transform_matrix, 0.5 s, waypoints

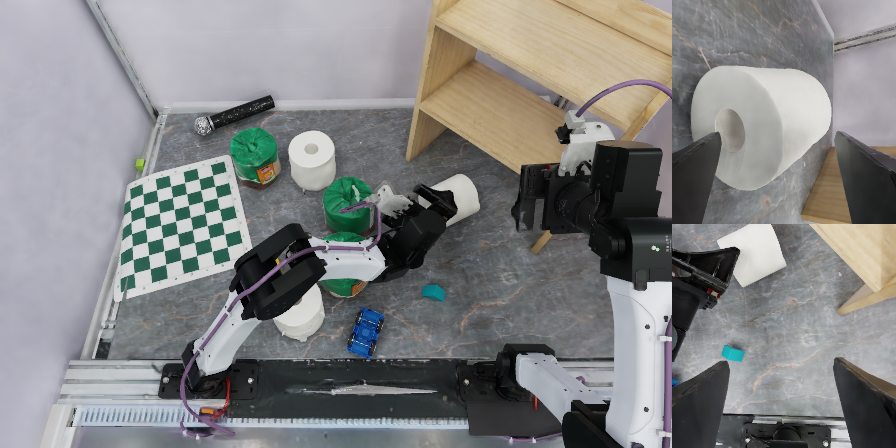R 217 -295 333, 75 5 -66, 7 -100 0, 77. L 367 -175 98, 93 -24 -27, 11 -52 84, 82. Camera -161 11 951, 49 3 -87, 1 -100 -3
right matrix: 0.654 0.070 0.753 0.217 0.045 -0.998 0.054 -0.295 0.755 -0.002 -0.656 0.333; gripper: 0.077
left matrix: 0.346 0.114 0.931 0.367 0.817 -0.524 -0.240 -0.175 0.461 0.844 -0.275 0.098; gripper: 0.082

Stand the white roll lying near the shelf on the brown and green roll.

right matrix: 0.654 0.070 0.753 0.217 0.045 -0.998 0.054 -0.295 0.755 -0.001 -0.655 0.333
left matrix: 0.346 0.120 0.931 0.388 0.815 -0.530 -0.234 -0.203 0.466 0.839 -0.281 0.089; gripper: 0.083
